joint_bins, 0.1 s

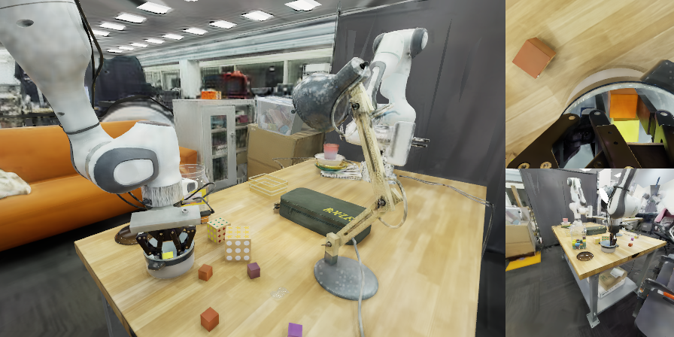R joints 4 30 -7 -133 12 164 -60, 508 -41 32, 1 0 -100, -71 71 -1, 36. Camera 143 -477 440, 84 46 -29, 49 -87 1

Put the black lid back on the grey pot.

128 128 128 128 128 128 128 105
